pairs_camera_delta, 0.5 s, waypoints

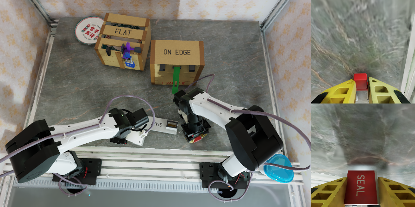R 172 147 812, 18 68 71, 92 -38 12, 38. L -149 133 830, -16 27 95, -24 92 -30, 15. Camera 844, -1 -32 -95

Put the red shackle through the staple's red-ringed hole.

R: position x=+10 y=-32 z=-29 rotation rx=+10.5 ry=-7.8 rz=-3.1 grip=-38 | L: position x=+9 y=-21 z=-40 rotation rx=+1.7 ry=+4.0 rz=-3.3 grip=-15
